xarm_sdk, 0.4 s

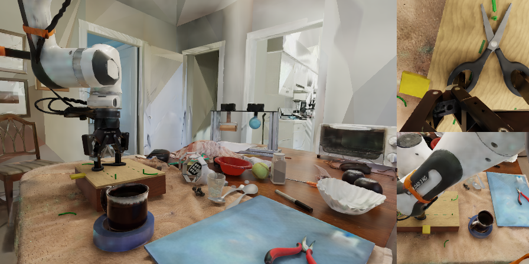R 382 232 70, 0 -3 -100, 97 26 -1, 61. Camera 166 -401 233, 68 73 -9, 74 -68 3
arm.set_servo_cartesian([382.4, 232.4, 70.4, -179.3, 1.4, 105.1])
arm.set_gripper_position(613)

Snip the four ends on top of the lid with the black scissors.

arm.set_servo_cartesian([385.1, 215.5, 83.7, -179.2, 1.5, 105.1])
arm.set_gripper_position(609)
